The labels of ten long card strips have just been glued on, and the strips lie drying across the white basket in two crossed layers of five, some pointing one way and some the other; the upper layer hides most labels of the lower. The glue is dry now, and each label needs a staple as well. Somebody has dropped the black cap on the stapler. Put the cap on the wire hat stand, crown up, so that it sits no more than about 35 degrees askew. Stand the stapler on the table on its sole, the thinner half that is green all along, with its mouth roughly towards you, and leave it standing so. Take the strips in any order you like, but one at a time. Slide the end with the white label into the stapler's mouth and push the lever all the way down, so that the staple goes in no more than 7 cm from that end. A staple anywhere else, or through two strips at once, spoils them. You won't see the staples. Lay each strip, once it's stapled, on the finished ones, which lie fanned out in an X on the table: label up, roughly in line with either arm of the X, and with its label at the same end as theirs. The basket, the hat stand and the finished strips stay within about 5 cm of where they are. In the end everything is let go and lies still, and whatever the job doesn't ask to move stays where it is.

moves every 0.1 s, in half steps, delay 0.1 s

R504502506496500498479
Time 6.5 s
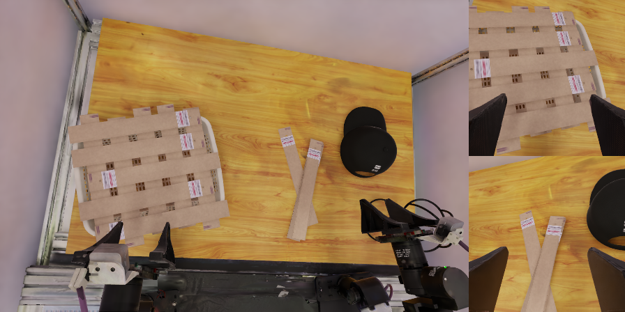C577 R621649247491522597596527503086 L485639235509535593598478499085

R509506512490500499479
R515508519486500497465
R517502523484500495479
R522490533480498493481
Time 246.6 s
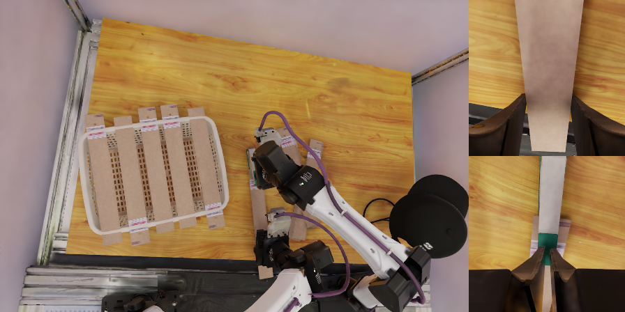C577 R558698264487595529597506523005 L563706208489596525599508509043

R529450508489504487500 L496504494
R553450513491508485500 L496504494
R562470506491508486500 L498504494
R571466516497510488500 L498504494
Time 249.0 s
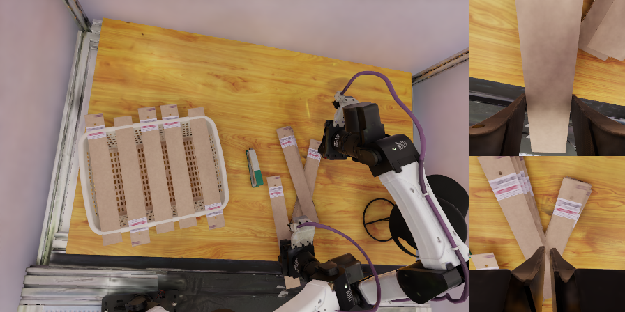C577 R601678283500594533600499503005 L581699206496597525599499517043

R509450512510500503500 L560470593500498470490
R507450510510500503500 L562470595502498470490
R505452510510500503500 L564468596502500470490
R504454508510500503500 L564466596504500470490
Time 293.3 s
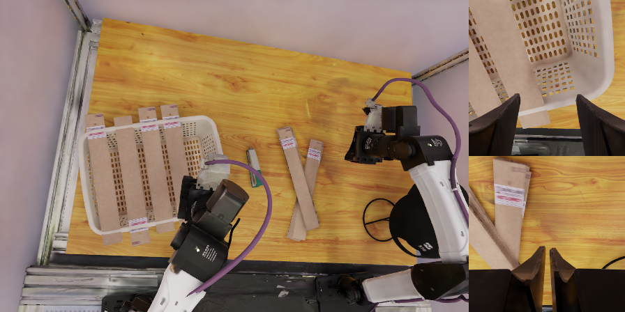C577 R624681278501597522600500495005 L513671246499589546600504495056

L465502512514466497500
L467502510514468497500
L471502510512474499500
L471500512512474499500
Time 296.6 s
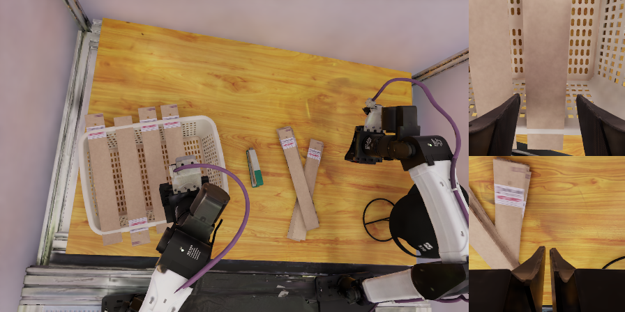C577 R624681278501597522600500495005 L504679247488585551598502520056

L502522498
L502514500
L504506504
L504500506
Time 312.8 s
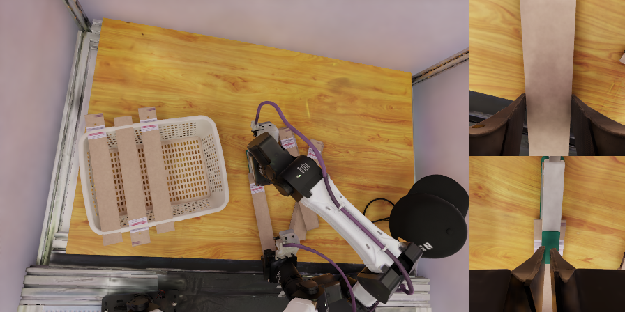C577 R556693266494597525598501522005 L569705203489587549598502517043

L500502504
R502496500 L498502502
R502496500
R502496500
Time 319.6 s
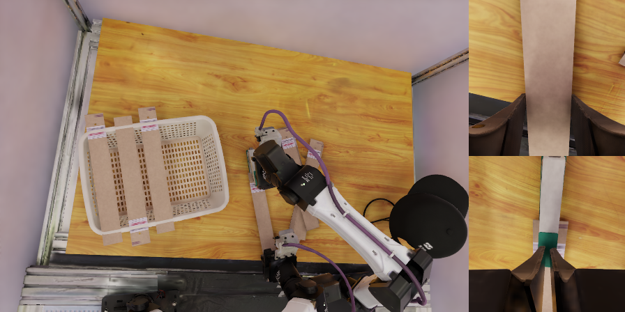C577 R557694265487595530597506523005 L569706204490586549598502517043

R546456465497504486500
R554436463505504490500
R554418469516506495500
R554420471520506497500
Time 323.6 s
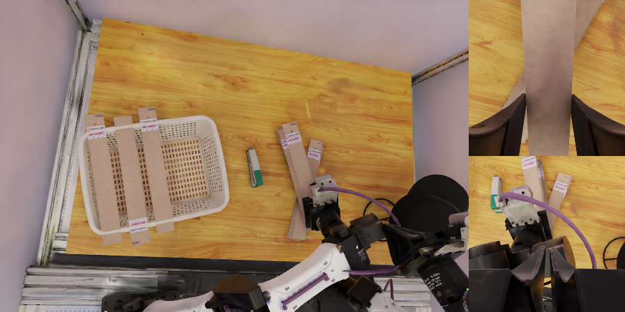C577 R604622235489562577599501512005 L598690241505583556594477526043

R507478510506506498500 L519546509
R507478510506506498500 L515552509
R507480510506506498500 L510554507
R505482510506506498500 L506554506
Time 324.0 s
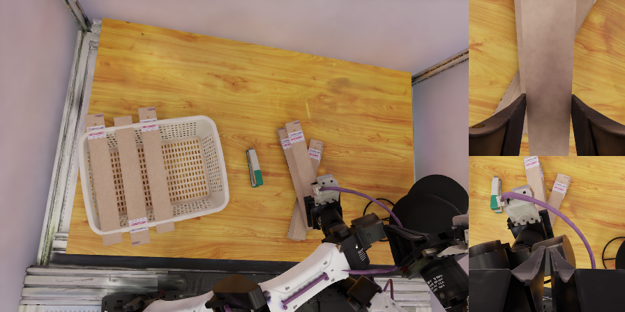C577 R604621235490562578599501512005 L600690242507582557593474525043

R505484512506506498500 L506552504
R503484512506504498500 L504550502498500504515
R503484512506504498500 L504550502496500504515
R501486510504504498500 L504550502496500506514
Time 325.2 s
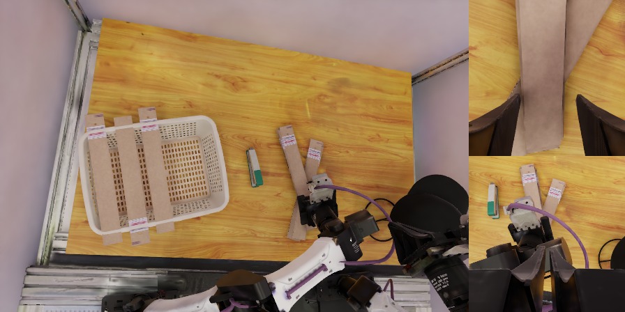C577 R605619236493560580600499510005 L600698243504583556594478525056

L500486498
L498490498
L498490496
L498490498
L498490498
L498490498
L498492498
L498492498
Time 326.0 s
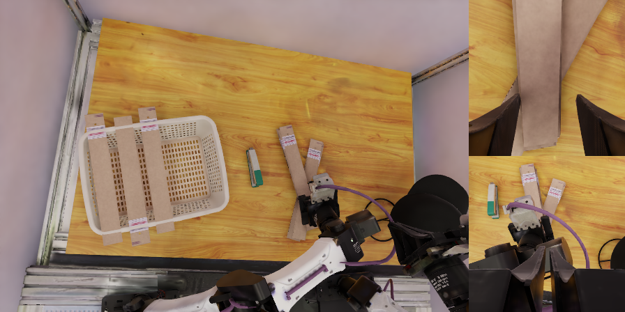C577 R605619236493560580600499510005 L600697243505583556594477525056

hold
hold
L498504500
L498506500
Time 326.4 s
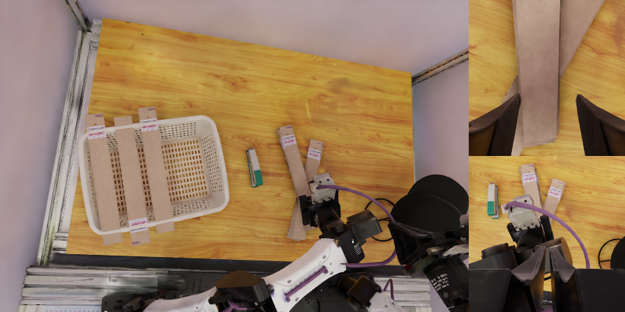C577 R605619236493560580600499510005 L600696243506583556594477525056

L500506500
L500506500
L500506500
L500506500
L500506500
L500506500
L500504500
L500504500
L500504500
L494482500
L488458501
L462446504500502502500
L440434510500502502500
L426434510
L421438515500502502500
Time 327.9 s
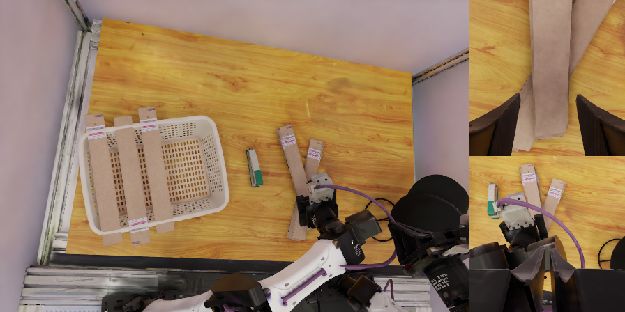C577 R605619236493560580600499510005 L594691243503583555595480526056

L423454515500504502500
L422470511500506506500
L446486505500506506500
L448482507500506504500
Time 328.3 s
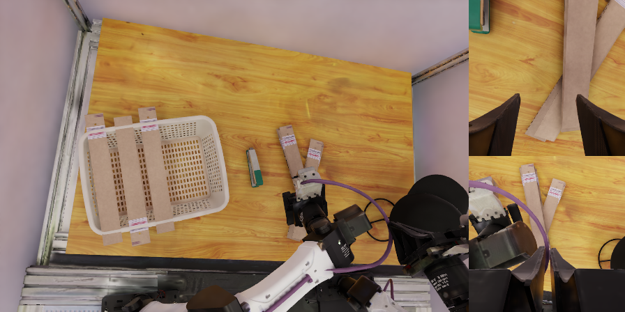C577 R605619236493560580600499510004 L579682245501584555595482526056

L444478509500506502500
L424478508498506506500
L442478509
L443474511
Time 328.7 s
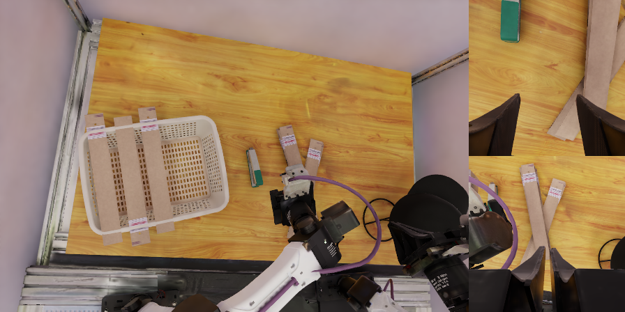C577 R605619236493560580600499510004 L571679246499584554595484525056

L438480508500506504500
L420486505496506508500
L442486507498504504500
L440486508498504504500
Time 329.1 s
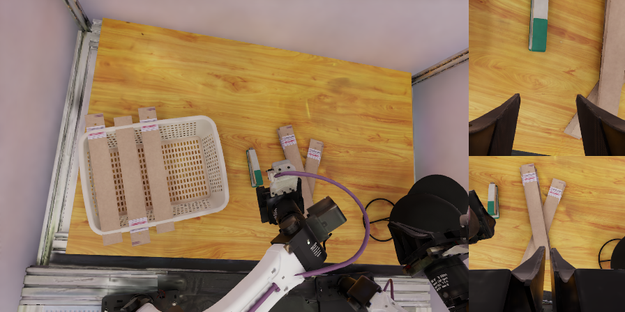C577 R605619236493560579600499510004 L561675248499584554596485525056

L434490504498506506500
L420494503496508508500
L440496506498506506500
L438494510500506504500
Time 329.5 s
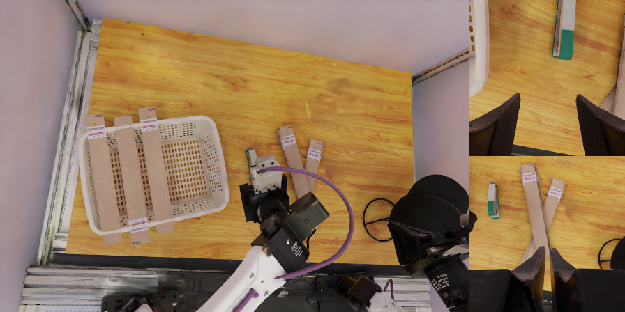C577 R605619236493560579600499510004 L549671249497585553596488525056

L438498508498508506500
L420506505496508508500
L440504508498506506500
L440504508498506504500
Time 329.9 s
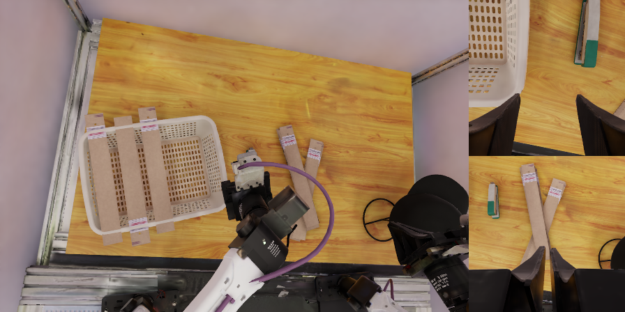C577 R605619236493560579600499510004 L536669250494585553596491525056

L440506508498508504500
L424514506496508506500
L440512508498506504500
L442508509500508504500
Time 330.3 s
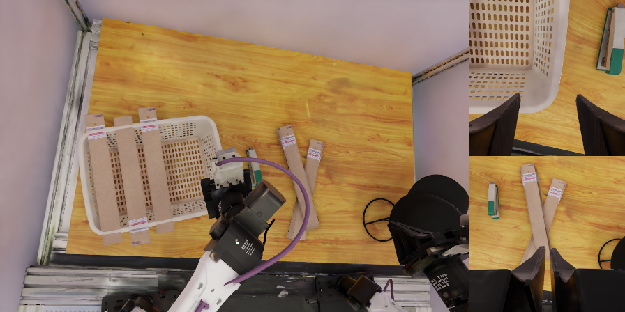C577 R605619236493560579600499510004 L524669251492585552596493525056

L444510509500510504500
L428516508498510506500
L442514509498506504500
L443512511500508504500
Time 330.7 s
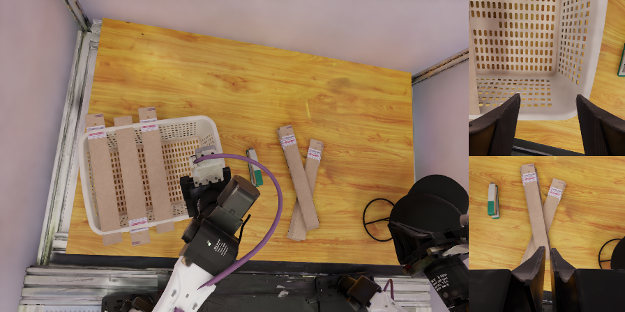C577 R605619236493560579600499510004 L513669252491585551597496525056

L445512511500510504500
L429518512498510506500
L445514511498508504500
L451512513500510504500
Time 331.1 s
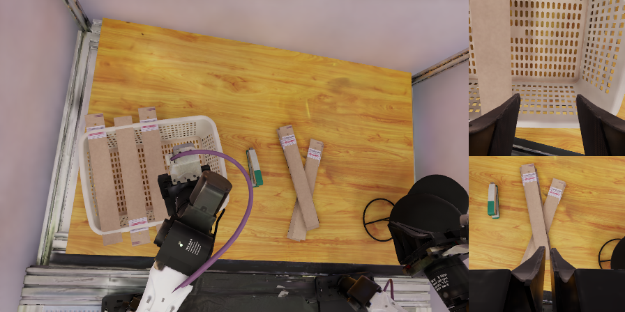C577 R605619236493560579600499510004 L503669252489585551597498525056

L459514510500512502500
L457518511498510502500
L455514513500508502500
L469514512500508502500
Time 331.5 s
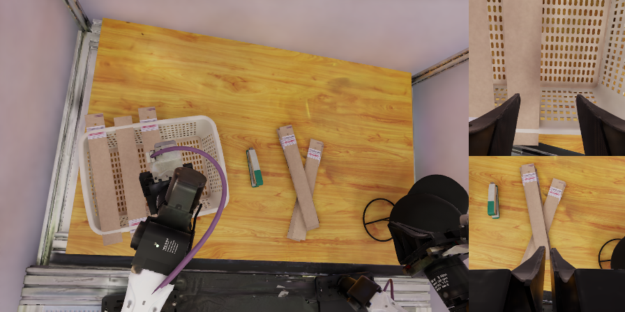C577 R605619236493560579600499510004 L495669253488586550597499524056

L481514511500510502500
L485514509500508500500
L487512511500506500500
L486512509
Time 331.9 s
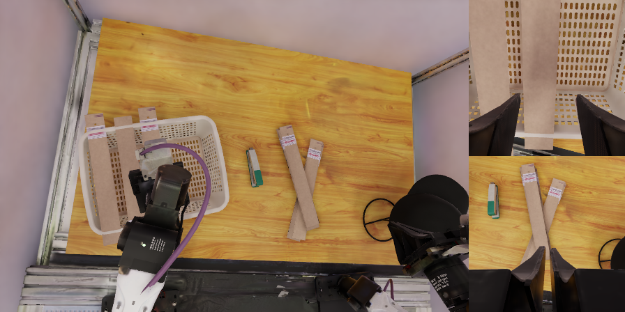C577 R605619236493560579600499510004 L490670254488586550598501522056

L486512509
L488512509
L490512509
L497512510
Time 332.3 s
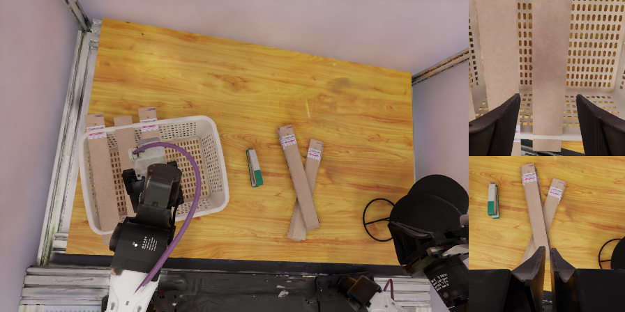C577 R605619236493560579600500510004 L487670254488586550598501522056

L503514510
L504514508
L504514508
L504512508
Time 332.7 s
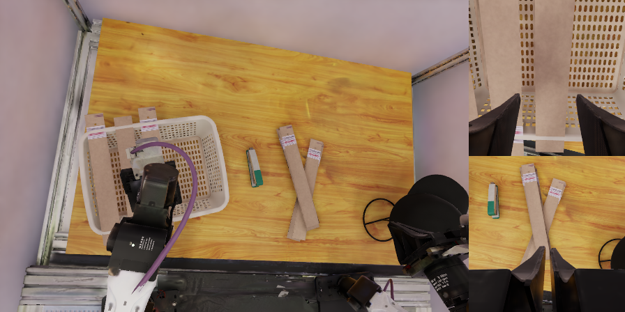C577 R605619236493560579600500510004 L486670254488586550598501521056

L504512508
L504510508
L502508506
L502506504
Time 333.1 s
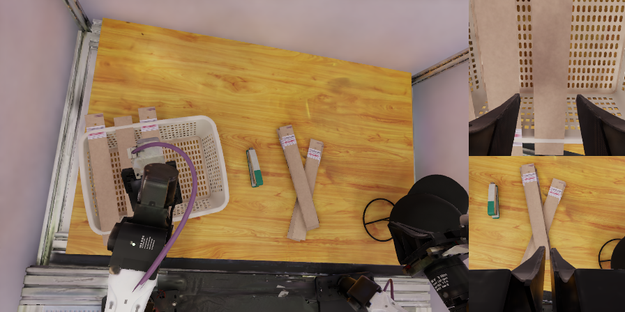C577 R605619236493560579600500510004 L487671254489586550598500520056

L500504502
L500506500
L500504500
L500504500
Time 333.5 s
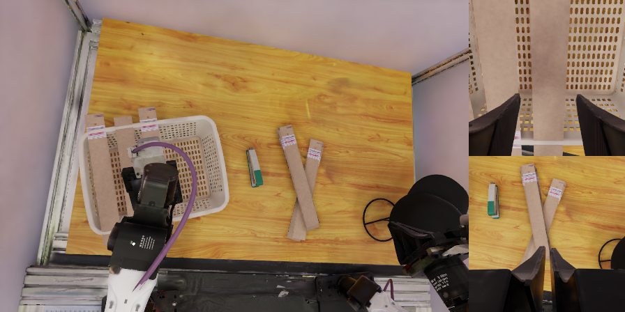C577 R605619236493560579600500510004 L487671255490585551598500520056

L500504500
L500504500
hold
hold
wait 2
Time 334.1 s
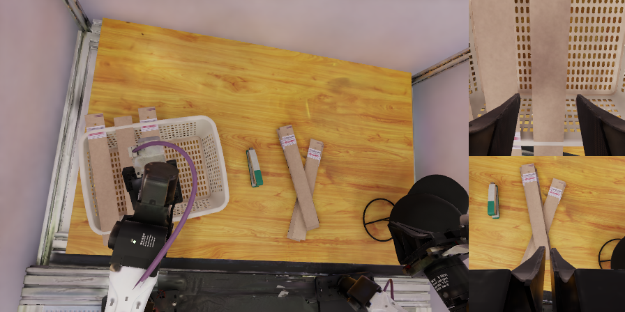C577 R605619236493560579600500510004 L487671255490586550598500520056

hold
L502516504500502502500
L504528506
L504532506
L504534506
L502526508
L503522510
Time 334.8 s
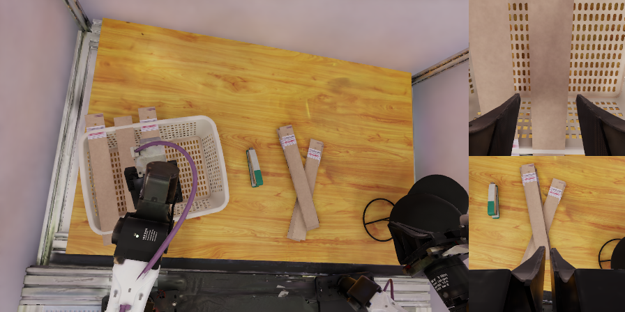C577 R605619236493560579600500510004 L487676255489587549598501520056

L502518508
L502516504
L502516500
L500518498
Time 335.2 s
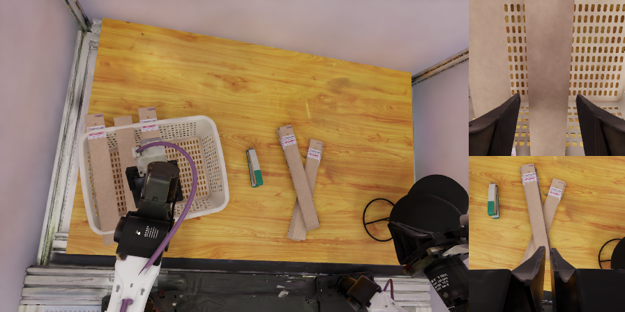C577 R605619236493560579600500510004 L487679255490586550598500520056

L500518496
L500510500
hold
L502496504
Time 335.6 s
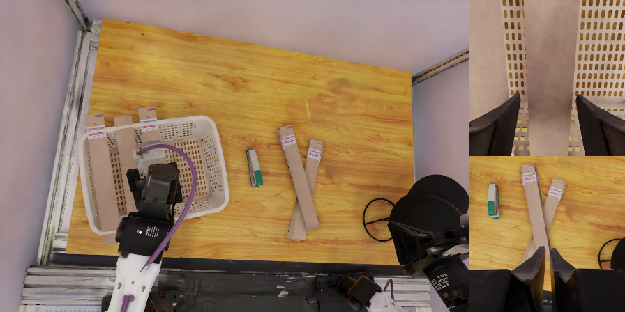C577 R605619236493560579600500510004 L487682254489587549598501520056

L502496504
L502496502
hold
hold
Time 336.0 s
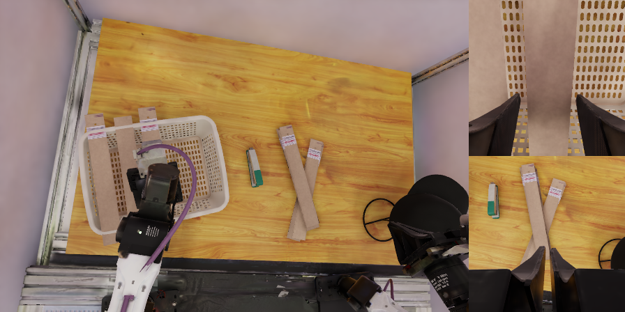C577 R605619236493560579600500510004 L487682255490586550598500520056

L500496500
L500494500
L500494500
L500494500
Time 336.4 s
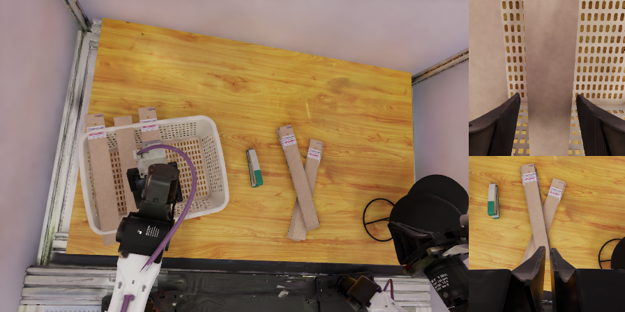C577 R605619236493560579600500510004 L487682255489586550598501520056

L500496498
hold
hold
hold
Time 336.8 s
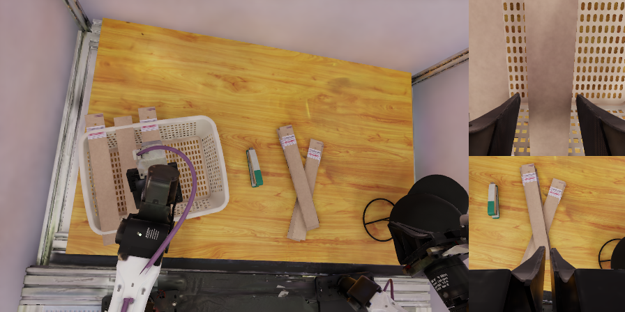C577 R605619236493560579600500510004 L487681255489586551598501520056

hold
L500502500500500500460
L500502500500500500460
L500500500500500500460
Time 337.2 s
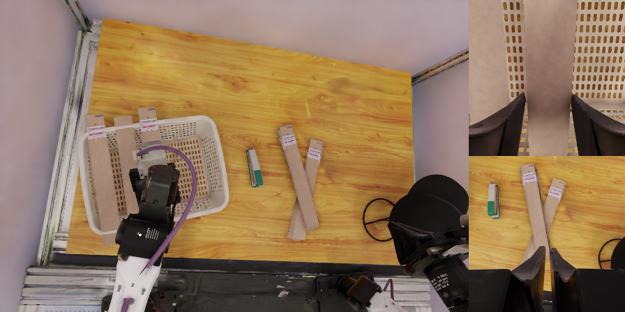C577 R605619236493560579600500510004 L487681255489586551598501520043

L500500500500500500460
L500500500500500500460
L500500500500500500460
L500476500
L500454500
L519438487
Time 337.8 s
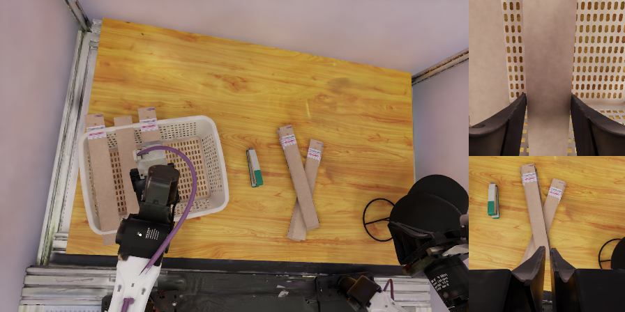C577 R605619236493560579600500510004 L487681254489586550598501520043

L539424476
L560434460
L567452448
L567468442496492498490
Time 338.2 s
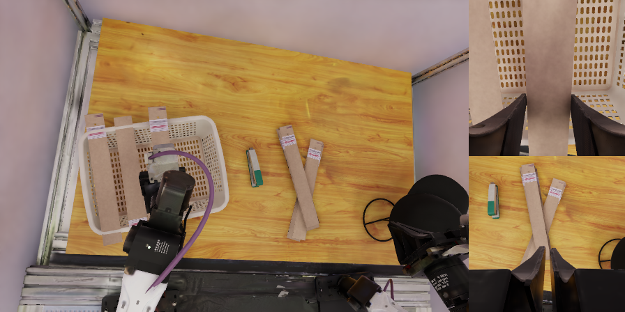C577 R605619236493560579600500510004 L496672250491585552599501514043

L542478459496488498490
L542478463498488498490
L544476463500486498490
L559474454502488498490
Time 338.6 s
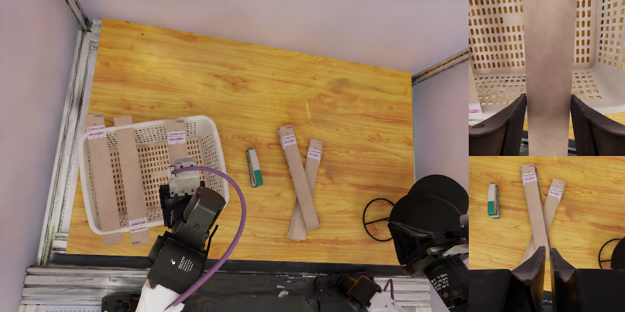C577 R605619236493560579600500510004 L504672243491586550599502514043

L550474465502490498490
L546478465502486498490
L544480465502484500490
L558482459500486500490
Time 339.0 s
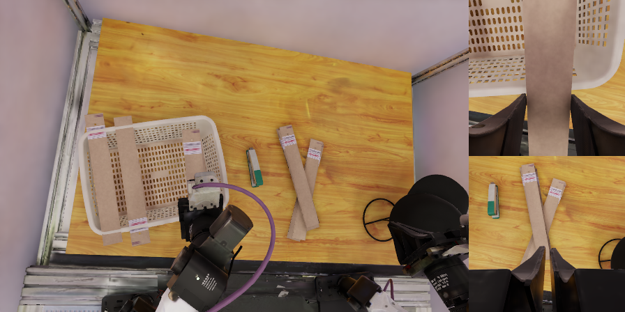C577 R605619236493560579600500510004 L514670237492585551599501514043

L546488467498490500490
L544492469498486502490
L544496467498486504490
L560492458498488504490
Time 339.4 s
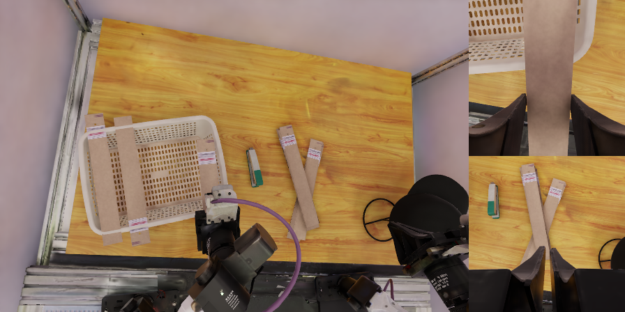C577 R605619236493560579600500510004 L522669231493585552599500513043

L548494467498490504490
R492514502498500500500 L542496469498488504490
R484526507494498500500 L542498467500486504490
R477538509490498499500 L558498461500488504490
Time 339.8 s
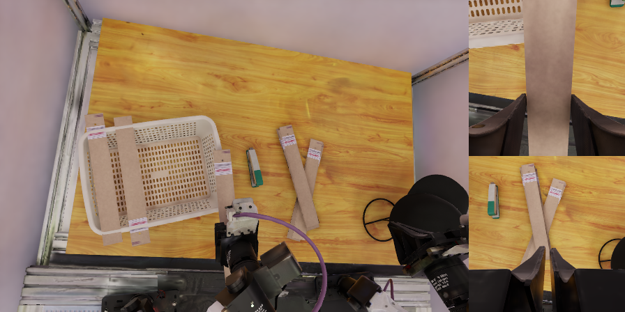C577 R605619236493560579600500509004 L533669224494586551599500513043

R477538509490498499500 L546498467500490504490
R467552512486496499500 L542504469500488506490
R459562514484496499500 L540506470500486506490
R451576515482496499500 L556510461500488506490
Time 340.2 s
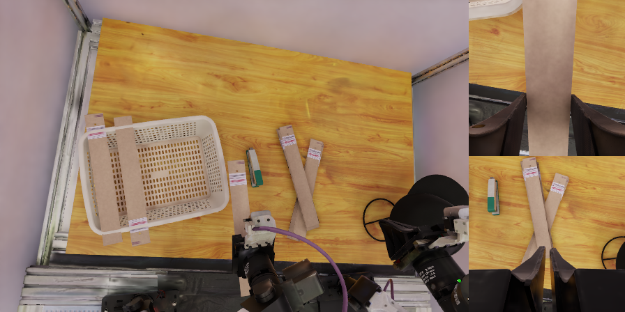C577 R602623238493564577599499510004 L542669218494586551599499512043

R457562513486496499500 L544510467500492506490
R455564513484496501500 L538518468498490506490
R455562515484496503500 L534524470498488506490
R449576517480496501500 L548530461498490504490
